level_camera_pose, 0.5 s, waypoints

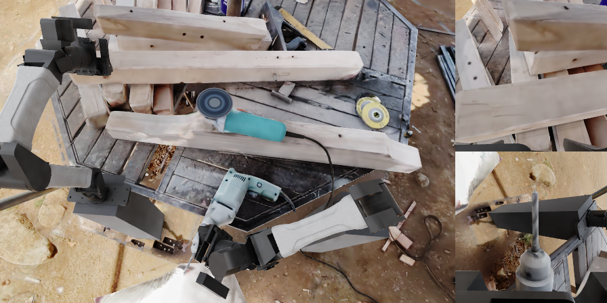R -51 832 111, -70 69 18, -59 -71 39, 39. L -394 687 584, 4 67 74, 100 1 -6, 74. Camera 901, 1 91 41, 100 -1 0
R487708278430569518441429539039 L402672396504567574600501494074

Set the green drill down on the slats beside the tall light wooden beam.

R491715282435570529437428531000
